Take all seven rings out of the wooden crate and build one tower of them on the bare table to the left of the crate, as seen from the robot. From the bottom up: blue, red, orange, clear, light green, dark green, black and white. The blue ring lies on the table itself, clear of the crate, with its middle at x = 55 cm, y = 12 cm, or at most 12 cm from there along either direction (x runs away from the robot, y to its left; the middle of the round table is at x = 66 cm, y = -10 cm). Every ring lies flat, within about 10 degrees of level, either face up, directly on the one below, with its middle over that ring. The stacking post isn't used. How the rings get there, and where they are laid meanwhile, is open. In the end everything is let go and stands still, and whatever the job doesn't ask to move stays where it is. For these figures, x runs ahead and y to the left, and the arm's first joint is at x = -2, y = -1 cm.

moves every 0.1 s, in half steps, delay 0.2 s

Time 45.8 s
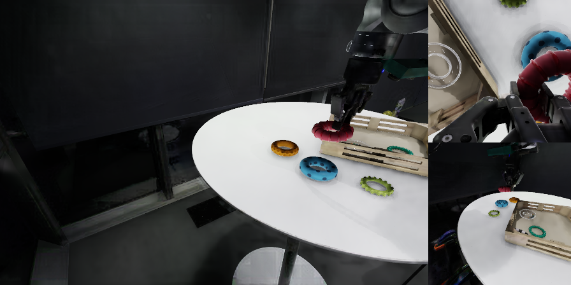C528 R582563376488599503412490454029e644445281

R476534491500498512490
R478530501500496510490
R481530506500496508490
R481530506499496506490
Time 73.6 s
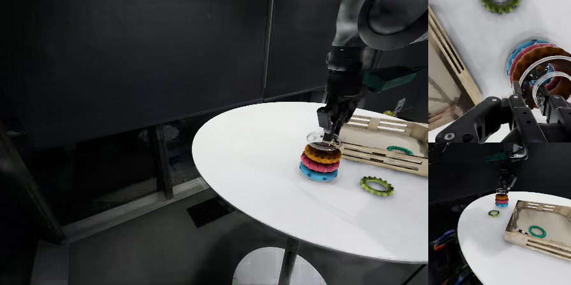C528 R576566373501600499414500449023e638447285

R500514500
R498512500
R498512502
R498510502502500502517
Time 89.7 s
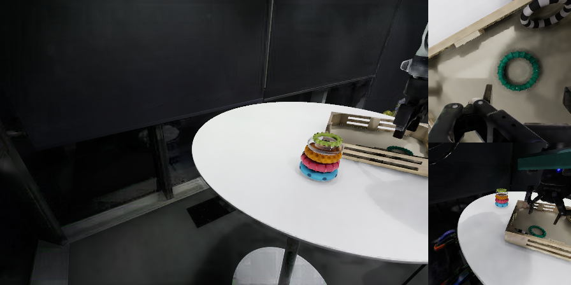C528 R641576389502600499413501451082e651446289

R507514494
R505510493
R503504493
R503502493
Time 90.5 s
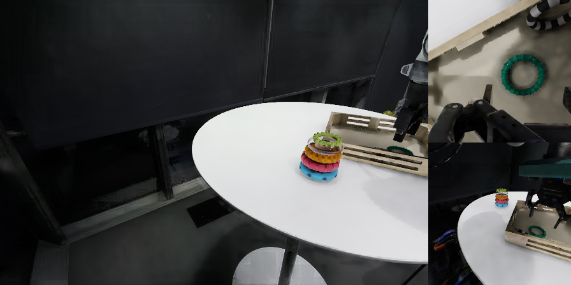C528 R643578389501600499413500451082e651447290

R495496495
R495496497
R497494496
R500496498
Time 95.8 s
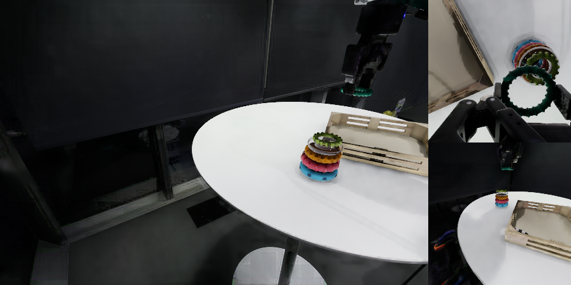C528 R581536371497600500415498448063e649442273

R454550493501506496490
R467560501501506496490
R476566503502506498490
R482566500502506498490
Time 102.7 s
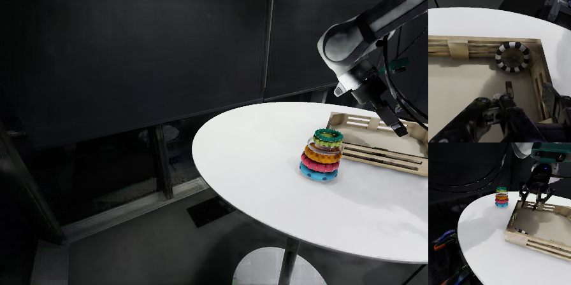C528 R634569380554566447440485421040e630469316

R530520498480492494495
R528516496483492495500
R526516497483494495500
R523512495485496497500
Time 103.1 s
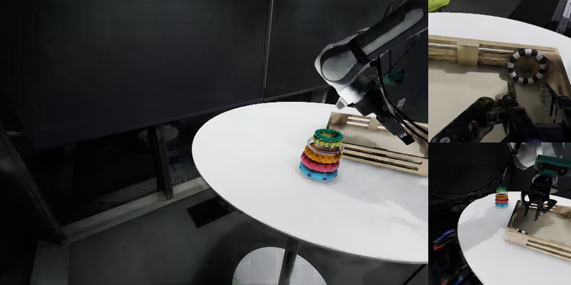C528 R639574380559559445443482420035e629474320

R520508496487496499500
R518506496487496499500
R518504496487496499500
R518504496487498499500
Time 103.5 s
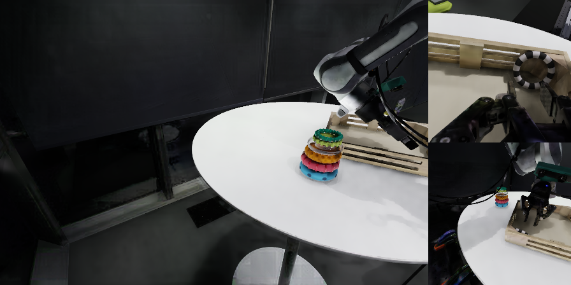C528 R642578379561555444444480419035e628476321

R517506494487498499500
R514502497490498500500
R510498498492498500500
R506494499492500502500
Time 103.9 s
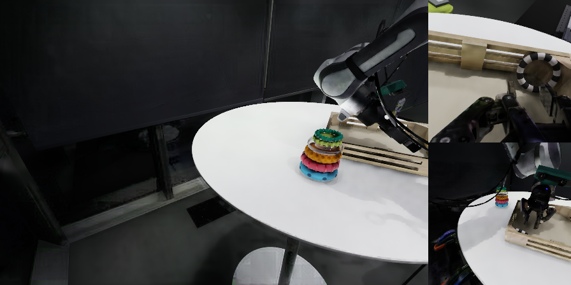C528 R644579378563553443445478419035e628478322

R504492499494500501500
R504490499494500501500
R504490499494500501500
R502492500494500501500
R500494502
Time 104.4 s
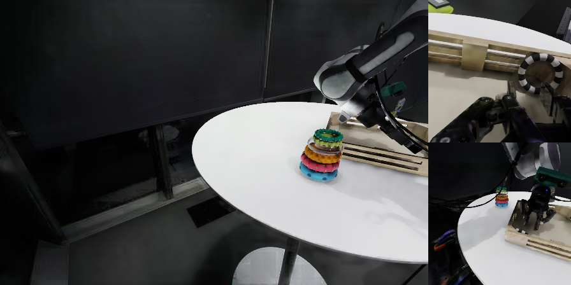C528 R644579378563552443445478419035e628478322

hold
hold
R496504501
R498504500
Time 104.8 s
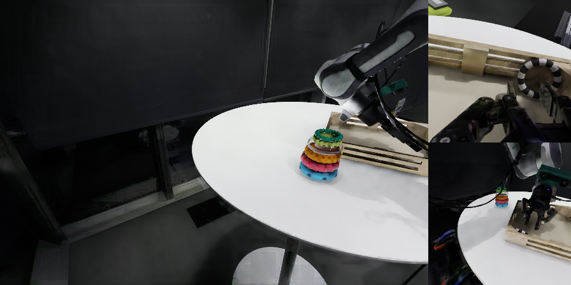C528 R645578378563551442445476420035e628478323

hold
hold
hold
hold
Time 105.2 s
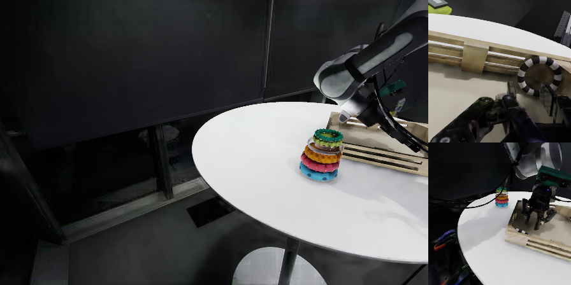C528 R644579378563551442446475420035e629479323

hold
R510508488
R520516479498498498500
R525520474
R523520475
R520522477
R519520482
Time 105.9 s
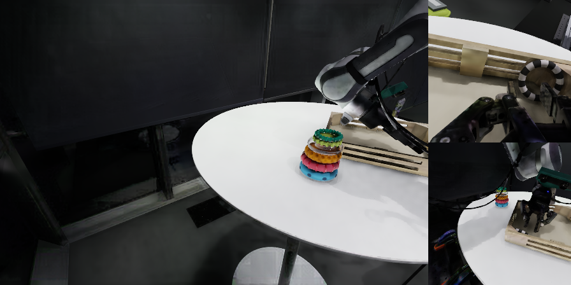C528 R647580376564549440445475420035e629479323

R517518482505496503500
R517516482505496503500
R517514482505498503500
R513508483507498503500
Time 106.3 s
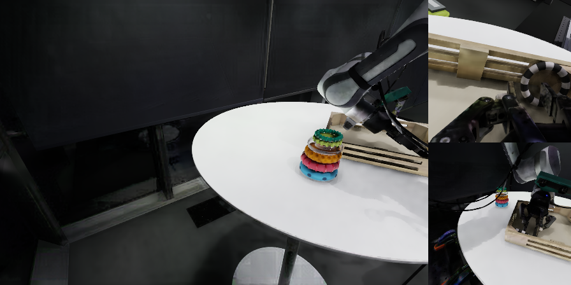C528 R649583375565548440446474420035e629479323

R513506485507498503500
R513506485507498503500
R509504486507500503500
R508504488507500503500
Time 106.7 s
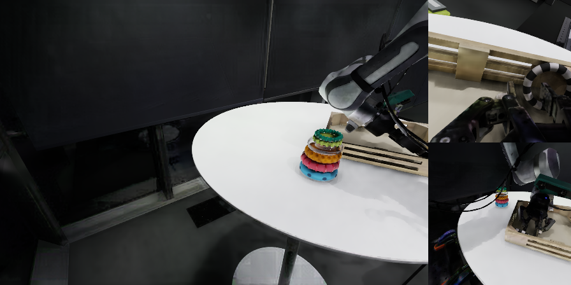C528 R650584373565548441446474420035e630479323

R506504489507500503492
R504502491507500503492
R504502491507500503487
R504502491507500503493
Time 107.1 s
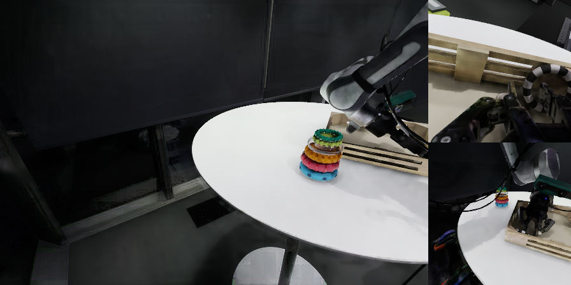C528 R651584373565547441446473420027e630478323

R504500491507500503475
R504500491504500501481
R505500493502500500484
R503500495502500500489
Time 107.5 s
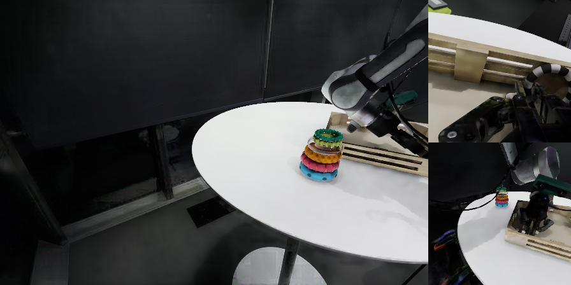C528 R651584372564550442447475419011e630476322

R504502497500500498489
R502502498500500498489
hold
hold
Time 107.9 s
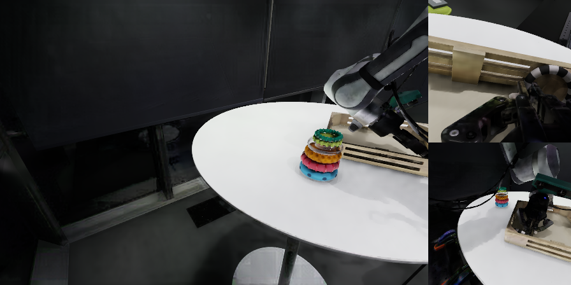C528 R651584372564551443447475419011e631475321

hold
R496490509
R493480514
R487464525
R479446535
R456422542505504503490
R436404546512508510490
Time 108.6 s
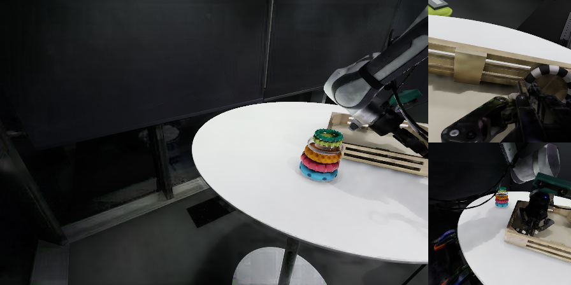C528 R651582373564551443447477419011e631474320

R414402538522512516490
R397406526529518523490
R392418510534522524490
R392430500535524523490
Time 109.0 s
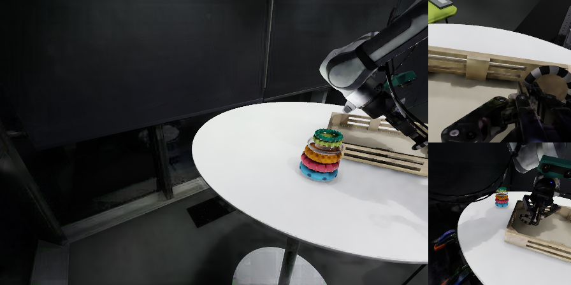C528 R644572380561558446445482418011e631472318

R418456497526518519490
R420468490529518521490
R416474487531518522490
R434484487524514517490
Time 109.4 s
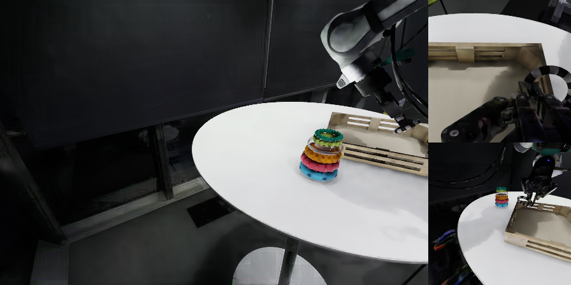C528 R630561381550573453439491421011e632463311

R425476483526516519490
R416472481531518522490
R404472479536520525490
R397468475538520527490
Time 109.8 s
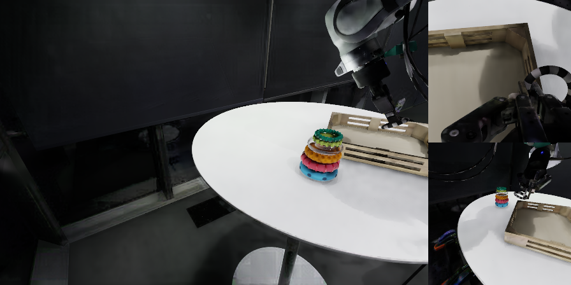C528 R620559381541583461433498425011e635457304

R393466469538522527490
R393468467538522527490
R423476471527516521490
R424480471527516521490
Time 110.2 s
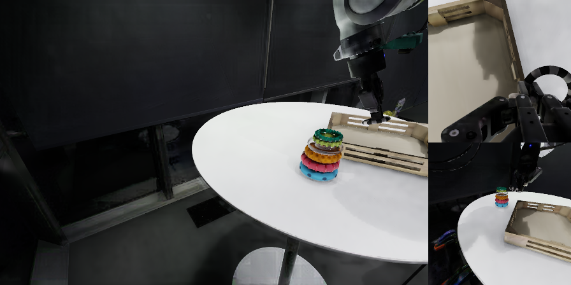C528 R606555380528593476426505433011e638451295

R419484474529516523490
R428488478524514519490
R423488473522512518490
R423490473522512516490
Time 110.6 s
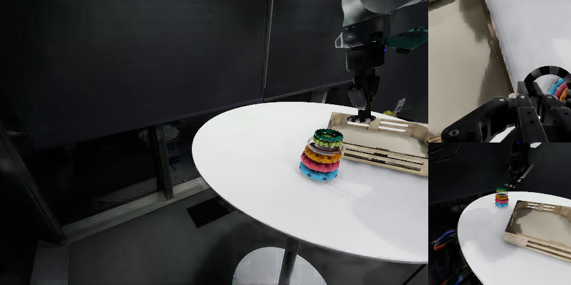C528 R595553377519598489421508439011e641447287

R424492477520512516490
R432492477517510515490
R445498483513508512490
R458502486508506509490
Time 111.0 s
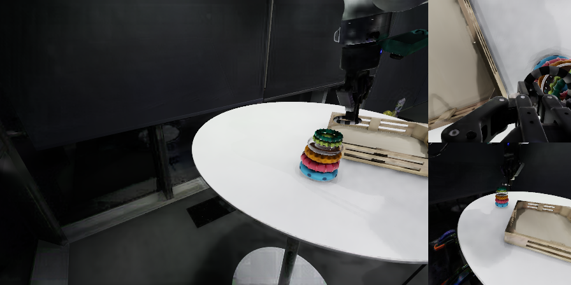C528 R585552374512599498417509444011e642445282

R465504491505504505490
R470504494
R471504496
R471504498503500504490
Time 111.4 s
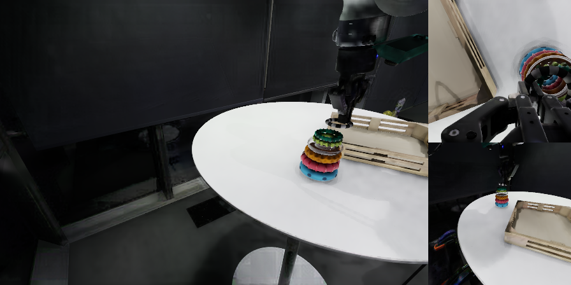C528 R581554372509600501416509447011e642445280

R469506500
R471506500
R476504501
R480504504
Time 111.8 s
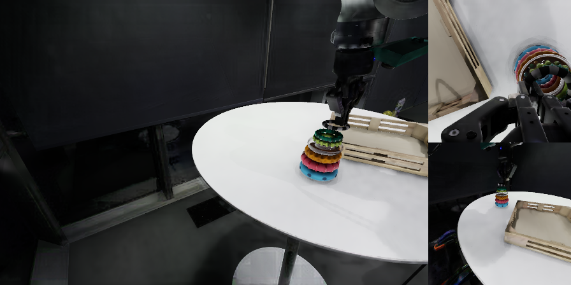C528 R579554371508600502416508447011e642445280

R483502506
R483502508
R483502508
R483502508
R485500507
R489500506
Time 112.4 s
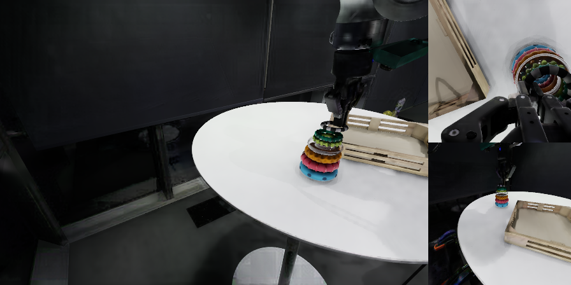C528 R578555371508600503416508447011e642445280

R491498506
R495498505
R498498502
hold
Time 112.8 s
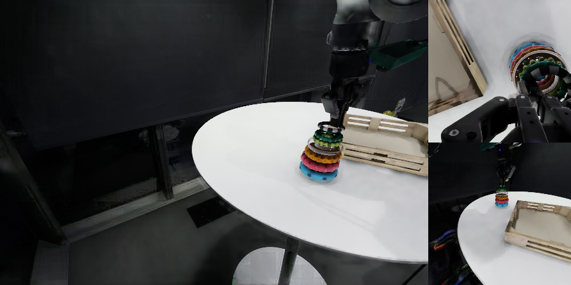C528 R576555372508600503416508447011e641445281

hold
R504498497
R504498497
R504498497
R504498497
R504498497
R504498497
R501498496
R501498496
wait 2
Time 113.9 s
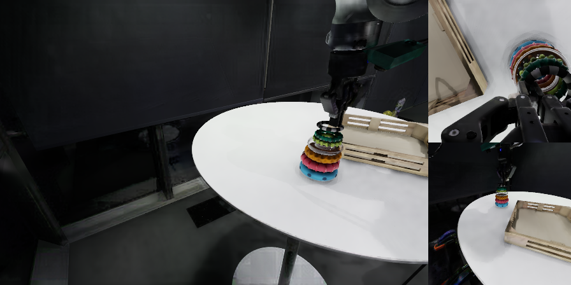C528 R576555372508600503416508447011e641445281

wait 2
R502502500
R502506498
R500510498
R500516498
R500518498
R502522500
R500520500
R500518500
R498514502
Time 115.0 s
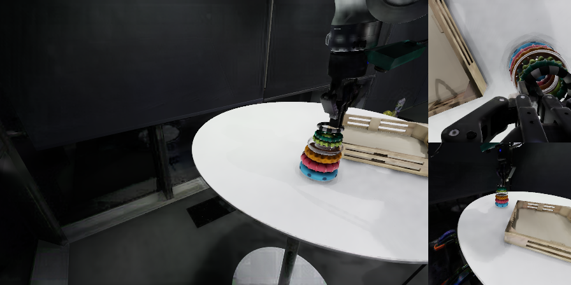C528 R576556371508600502416508447011e640445281

R498512502
R498512502502500502517
R498512502502500502517
R498510502502500502517
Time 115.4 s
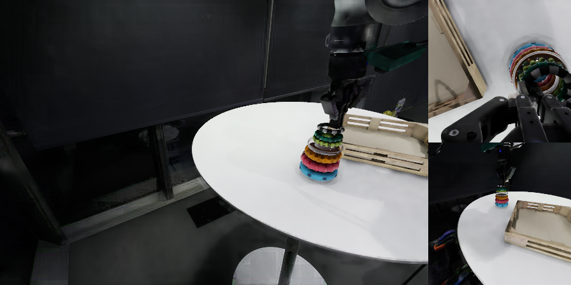C528 R576556371508600502416508447011e640445281

R496508503502500502508
R496488503
R498470502
R498438502502500502520
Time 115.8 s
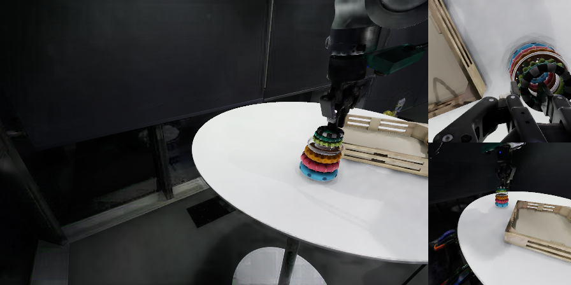C528 R576557371508600502416508447028e640445281

R498410500502500500520
R501376496500500500540
R504352491498500498540
R504384491498500498540
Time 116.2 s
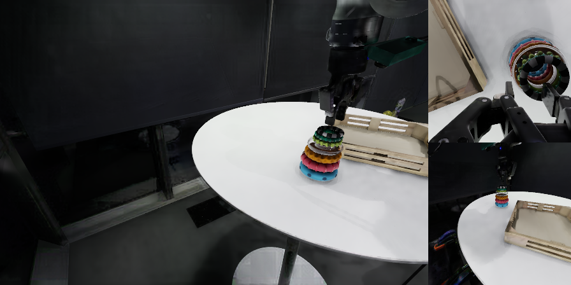C528 R575549373507600504415508447048e642445279

R504424491498500498532
R504466491495498497524
R504490491495498497515
R504494491495498497506
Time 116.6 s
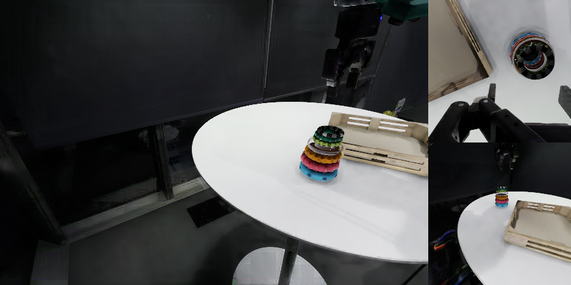C528 R575536372506600505415508448083e645443276

R503494493495498497500
R501494494
R500492498
R498494500
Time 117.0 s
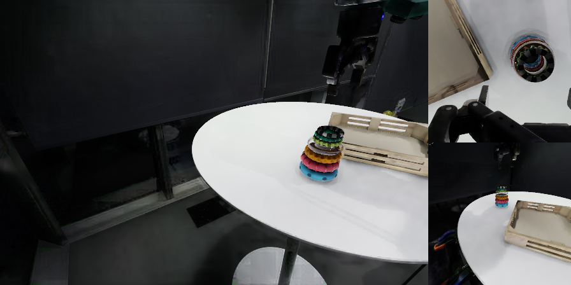C528 R576536371507600504415508448089e645443276

hold
hold
hold
hold
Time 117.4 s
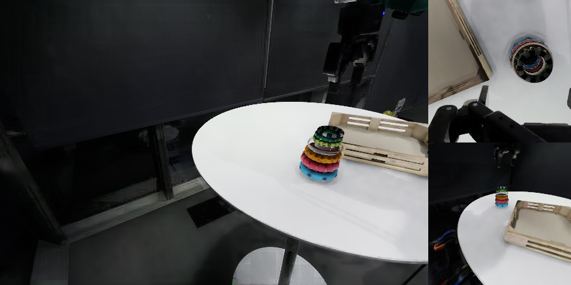C528 R576535371507600503415508447089e645443276

hold
hold
hold
hold
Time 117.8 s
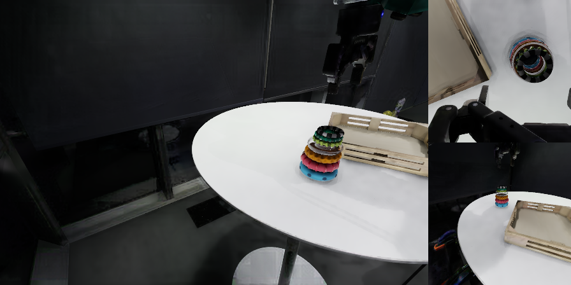C528 R576535371508600503416508447089e644443276

hold
hold
hold
hold
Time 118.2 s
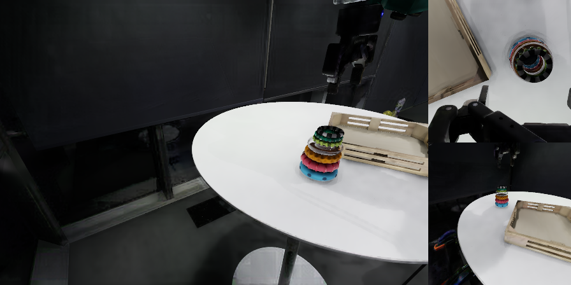C528 R575535371508600503416508447089e644443276

hold
hold
hold
hold
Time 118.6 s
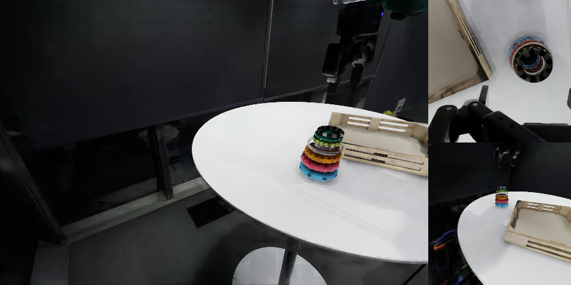C528 R576535371508600503416508447089e644443276

hold
hold
hold
hold
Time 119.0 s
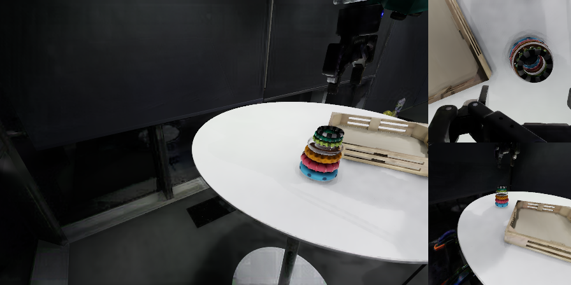C528 R576535371508600503416508447089e644443276

done
